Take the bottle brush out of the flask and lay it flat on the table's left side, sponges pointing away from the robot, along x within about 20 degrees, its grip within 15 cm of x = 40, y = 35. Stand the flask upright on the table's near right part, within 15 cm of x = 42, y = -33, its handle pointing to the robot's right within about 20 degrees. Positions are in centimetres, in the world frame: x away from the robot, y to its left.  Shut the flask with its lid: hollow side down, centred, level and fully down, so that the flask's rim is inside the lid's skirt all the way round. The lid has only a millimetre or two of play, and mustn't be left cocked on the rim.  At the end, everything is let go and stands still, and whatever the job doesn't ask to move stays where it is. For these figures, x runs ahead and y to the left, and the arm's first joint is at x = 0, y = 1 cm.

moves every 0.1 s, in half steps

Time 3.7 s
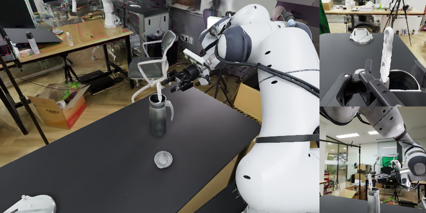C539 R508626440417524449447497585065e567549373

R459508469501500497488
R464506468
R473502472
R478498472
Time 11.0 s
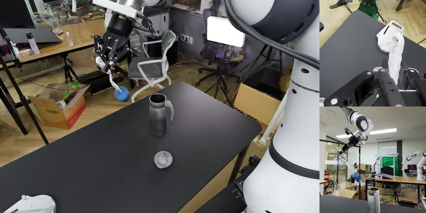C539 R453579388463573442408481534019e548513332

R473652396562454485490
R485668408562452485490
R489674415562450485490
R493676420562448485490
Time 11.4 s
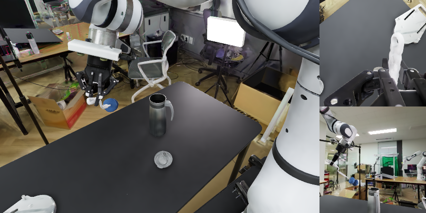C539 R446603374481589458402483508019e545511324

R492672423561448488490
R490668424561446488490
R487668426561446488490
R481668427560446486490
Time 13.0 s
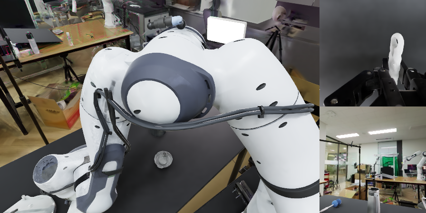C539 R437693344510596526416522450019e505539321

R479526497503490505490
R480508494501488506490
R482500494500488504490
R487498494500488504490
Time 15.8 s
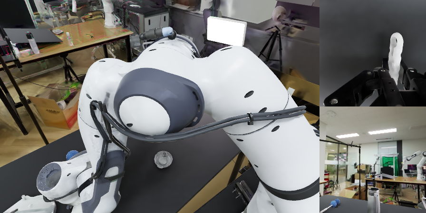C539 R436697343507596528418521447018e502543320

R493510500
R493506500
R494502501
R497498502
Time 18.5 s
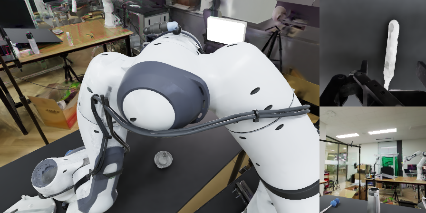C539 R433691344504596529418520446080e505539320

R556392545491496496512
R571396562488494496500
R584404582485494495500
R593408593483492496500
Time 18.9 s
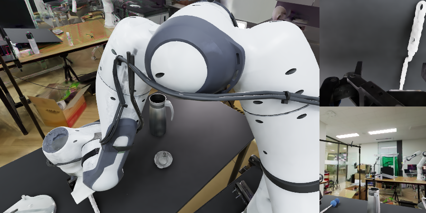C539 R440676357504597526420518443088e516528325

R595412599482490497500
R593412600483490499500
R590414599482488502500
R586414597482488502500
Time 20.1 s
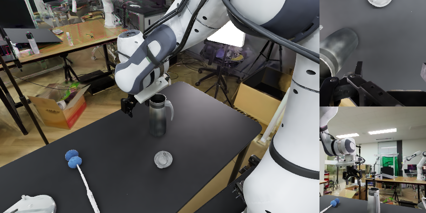C539 R480638413503600510428509431088e548513332

R537454616483490503500
R529464623483490506500
R522486618483492506500
R517502614485492507500
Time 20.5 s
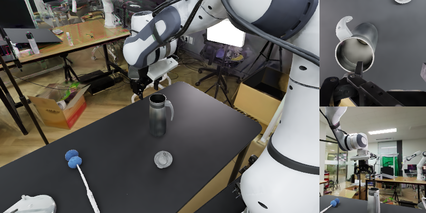C539 R489630429503600506431507428088e550514336

R511522601485494507500
R508534592485494507500
R502552574488496507500
R499566562490496506500
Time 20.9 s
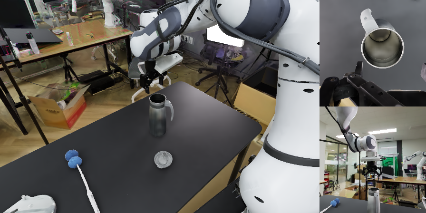C539 R495633444503600503432504427088e550521347

R488556538491496508500
R481538523493496507500
R476520515495498508500
R476508510497498507500
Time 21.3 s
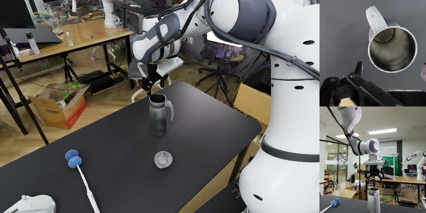C539 R496639447503600501432503427088e550524351

R478504507497498507500
R477506505497498507500
R480508503496498505500
R484508501
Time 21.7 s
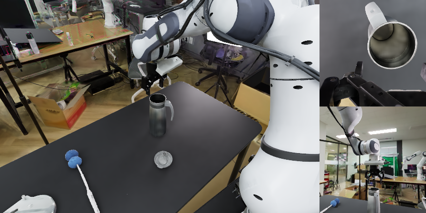C539 R495639448501600501433501426088e549525352

R488506500
R493502497
hold
R502496496
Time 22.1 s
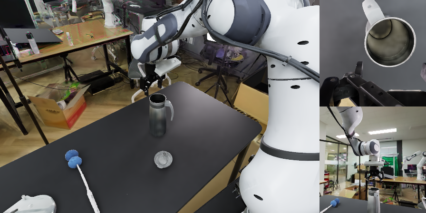C539 R493640448500600500433500426088e549526353

R503496498
R503496498
R503498498
R503498498
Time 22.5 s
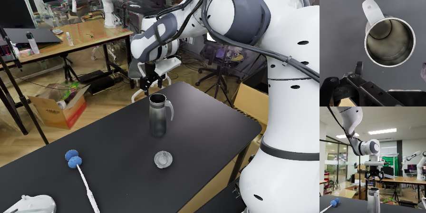C539 R493639448500600500433500426088e549526353

R503498498
hold
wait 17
R500512500
R499524498
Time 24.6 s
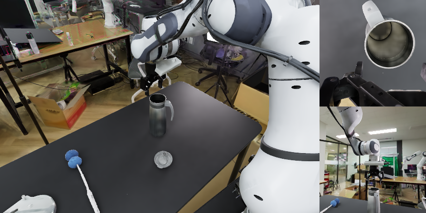C539 R494639448501600499433500426088e549526353

R499536498
R497546502
R497550507
R495554508
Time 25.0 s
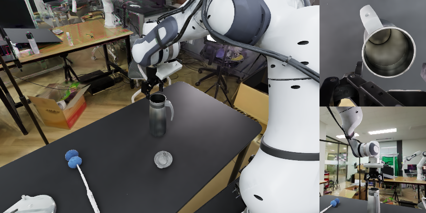C539 R495644445501600498433499426088e549526353

R500550504
R502542503
R504532502
R505522504
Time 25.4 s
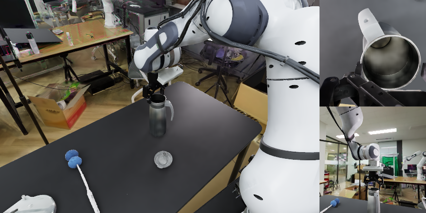C539 R496649444501600498433499426088e549527354

R507518503
R507516500
R509512499
R509510499
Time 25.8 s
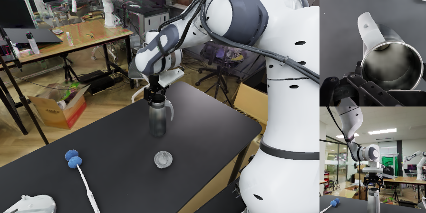C539 R498651443501600498432499426088e549527354

R506504501
R504502502
R500500504
R500500507
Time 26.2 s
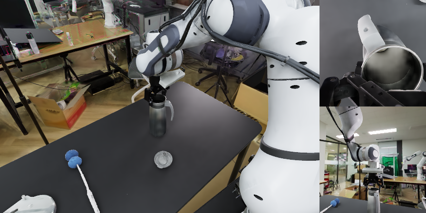C539 R498651442501600498432499426088e549526353

R500500507
R500502507
R499502506
R500502504
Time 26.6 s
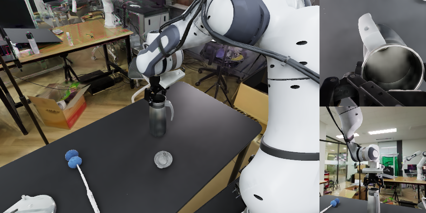C539 R498652443500600499432500426088e549526353

hold
hold
hold
hold
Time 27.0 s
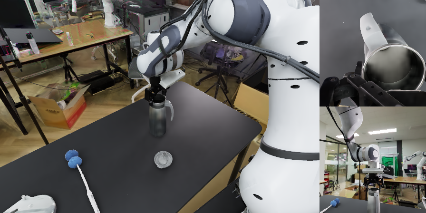C539 R498651443500600500433500426088e550526354

R500500500500500500460
R500500500500500500460
R500500500500500500460
R500500500500500500460
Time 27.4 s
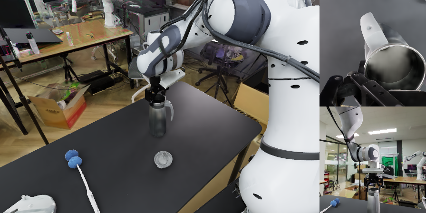C539 R498651443500600500433500426081e550526354

R500500500500500500460
R500500500500500500460
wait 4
R500474500
R502448499
R523432502500494500490
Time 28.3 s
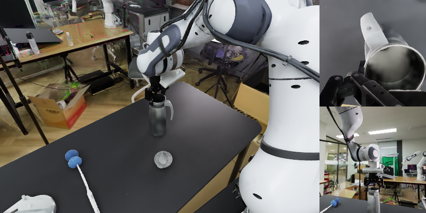C539 R498650444500600500433500425081e550526353

R546422502500488500490
R584430502497478499490
R609444501497472499490
R634462499496464500490
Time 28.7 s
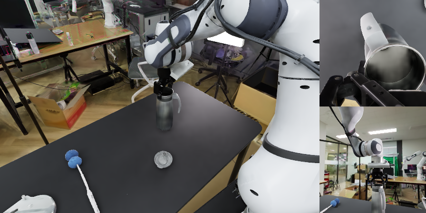C539 R510642446501600502442502418081e555521349

R647476498496460500490
R654482498496456500490
R654484501497454502490
R651484505498454504490
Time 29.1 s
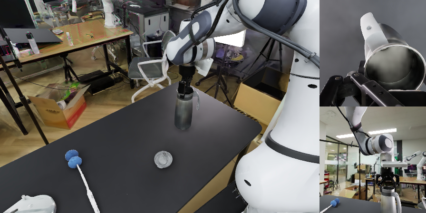C539 R532642447502600500459501409081e563519347

R649484509499452506490
R647484512501452506490
R646484515501454506490
R634490515501458506490
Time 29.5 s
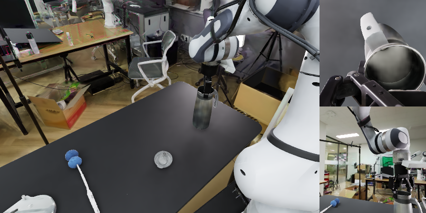C539 R561642448502600499486499401081e571518346

R625494516501462506490
R604504516501470506490
R587512519501476506490
R559522520503484505490
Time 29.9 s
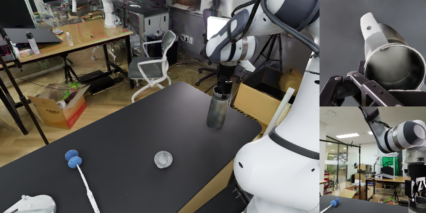C539 R579643448502600499502499400081e577518346

R540528522503490505490
R522528524503496505490
R512526523
R505522523
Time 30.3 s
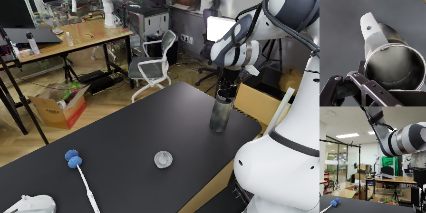C539 R583648448501600499505499400081e579520348

R503516524
R502514522
R502512522
R504506521
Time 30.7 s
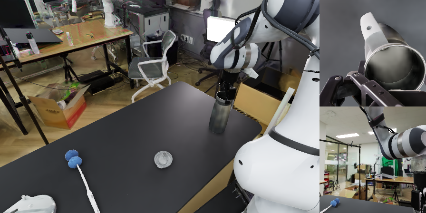C539 R583651448500600499505499400081e580521350

R504502521
R504502521
R504502521
R504502521
R503502520
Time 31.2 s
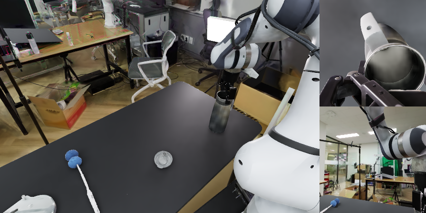C539 R584651449500600499505499400081e580521350

R501502516
R497502514
R495502510
R493502507
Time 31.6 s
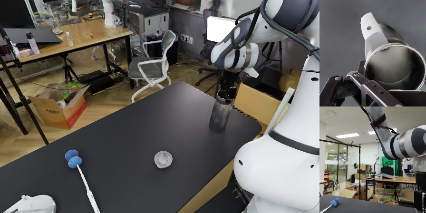C539 R584651451500600500505500400081e580522351

R495502503
R496502500
hold
hold
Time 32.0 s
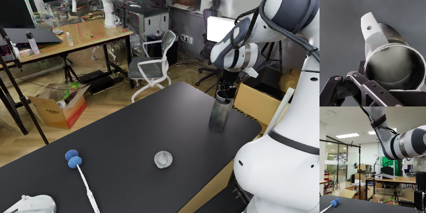C539 R584651451500600500505500400081e580522351

hold
R498502497498500501514
R498502497497500499507
R499502498497500499507
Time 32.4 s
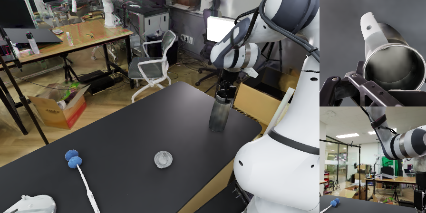C539 R584651452500600500505500400087e580522351

hold
R502500496
R504496495
R503496493
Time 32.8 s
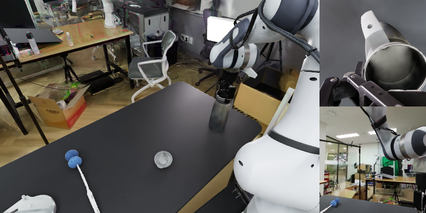C539 R583652452500600500505500400088e580523352

R504496495
R502496496
R502496496
R502496496
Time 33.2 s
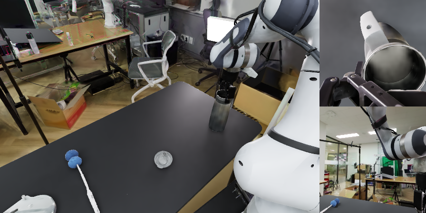C539 R584652451500600499505499400088e580523352

R501464497
R500432496
R480416479502494496500
R458412463505486492500
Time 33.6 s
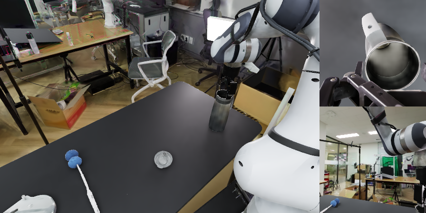C539 R584646452501600499505499400088e579521350

R427426435505476490500
R406444410505468485500
R392464386503460479500
R383478373507456474500
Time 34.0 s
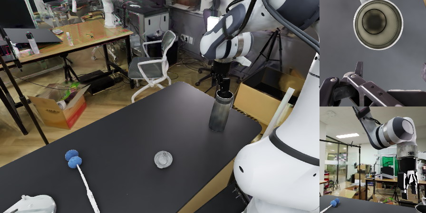C539 R568636442506600500521499402088e572513338

R378494368513454471500
R378508368517454471500
R380526372521456470500
R385540376527458471500
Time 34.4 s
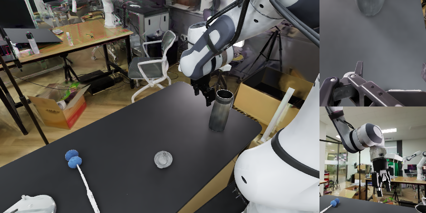C539 R548638425521597509544499410088e564508326

R388558384531460471500
R387572387534460472500
R385584390535462473500
R380592393535462473500
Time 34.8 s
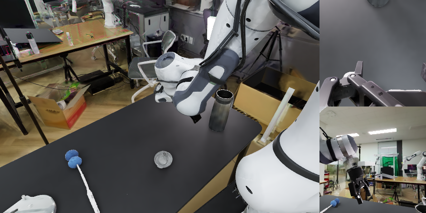C539 R532647409535589530562503421088e558507323

R375598397533462477500
R374602399532464475500
R378606406531466474500
R380608412531466474500
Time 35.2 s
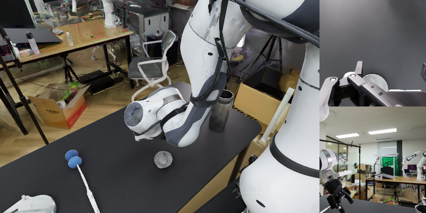C539 R516660393540575552576504435088e547513330

R389614428530470477500
R400620437530476479500
R421628453528484480500
R437634464527488483500
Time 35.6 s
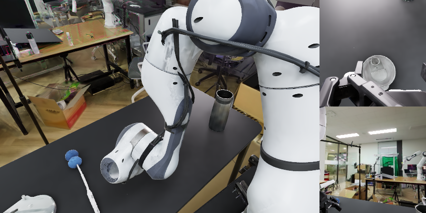C539 R504671384542561567584502445088e531524340

R457640477528494485500
R473642486528496488500
R481608493519498493500
R486574497511498498500
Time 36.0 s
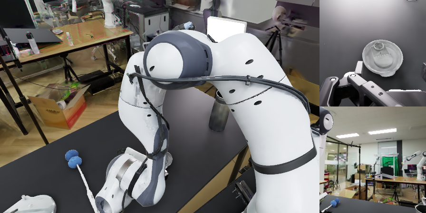C539 R500689381546546576585501448088e513545345

R487540501
R486518504
R488508503501498506500
R489508497
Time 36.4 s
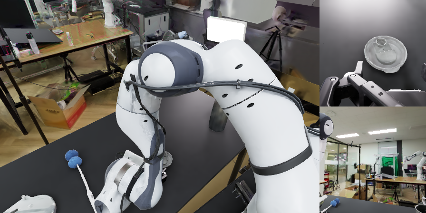C539 R499691382546545577585502447088e511550346

R494510494
R497510492
R499510491
R499506491
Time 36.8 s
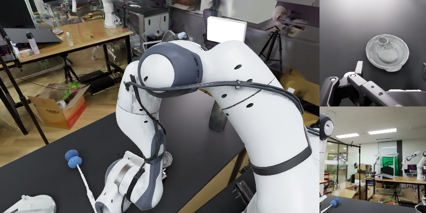C539 R499692382545545577585503448088e511550346

R499504494
hold
hold
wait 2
R510516513
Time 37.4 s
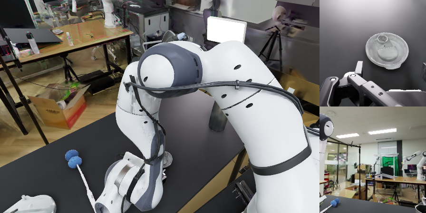C539 R498692381545545577586504448088e511551346

R518530524497500499500
R527542535
R530546540
R523538533
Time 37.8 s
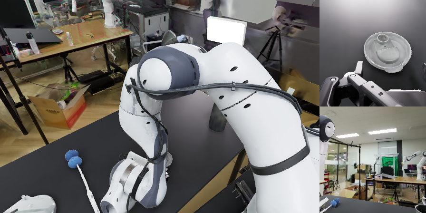C539 R501696385544545577586503449088e511553348

R517532532499504498500
R513526529
R509520525
R511516526
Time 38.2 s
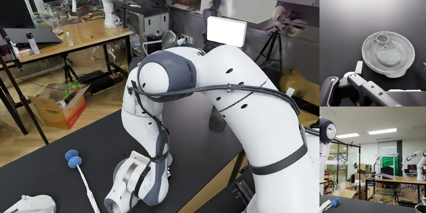C539 R503699388545545577586503449088e511555349

R511512526
R511510526
R512508528
R512508528
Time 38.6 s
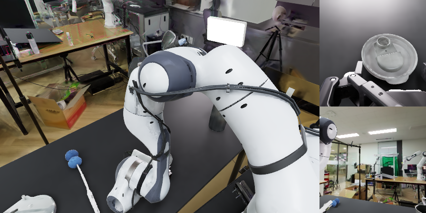C539 R505700390545545577586503449088e512556350

R512508528
R511506521
R508506516
R503504512
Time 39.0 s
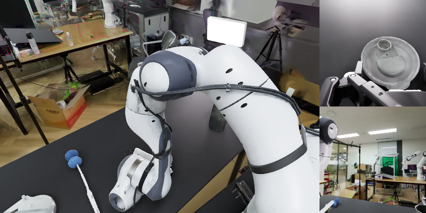C539 R506700392545545577586503448088e512556351

R502504511
R502504511
R502504511
R503504508
R501504506
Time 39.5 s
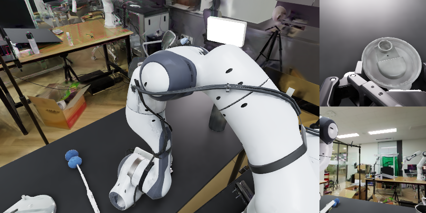C539 R506700393545545577585503448088e512556351

R500504504
R501502502
R500502500
hold
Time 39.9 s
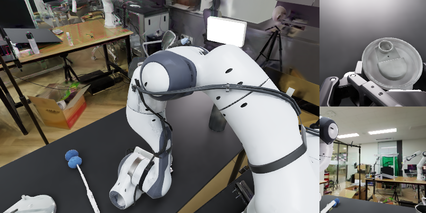C539 R506700393546545577585502448088e513556352

hold
hold
R499500498499500498460
R499500498500500500460
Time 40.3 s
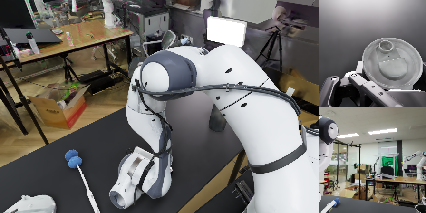C539 R506700393546545577585502448086e513556352

R499500498500500500460
R499500498500500500460
R499500498500500500460
R499500498500500500460
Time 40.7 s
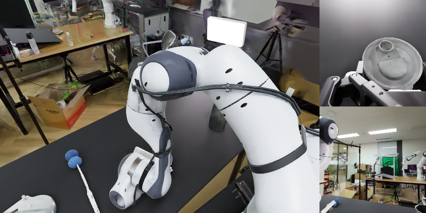C539 R506700393546545577586502448085e513555351

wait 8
R500466500
R502432499
R514398510512500509490
R529370520526502515490
R551356532541504524490
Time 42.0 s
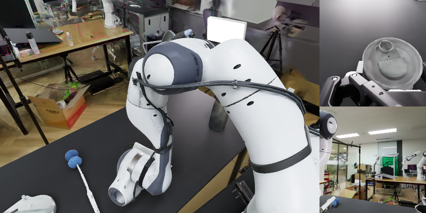C539 R506692395544543579585508448085e514550349

R567352543555504532490
R579354555571502538490
R586358562581500544490
R585360565586500548490
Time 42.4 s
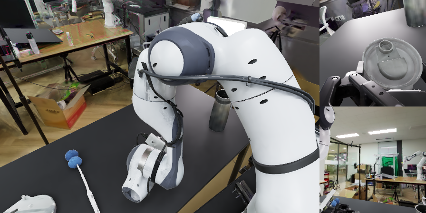C539 R515676403541527587580534451085e517542346

R580362564589498548490
R575362564590496550490
R572362566590496550490
R571372564590496550490
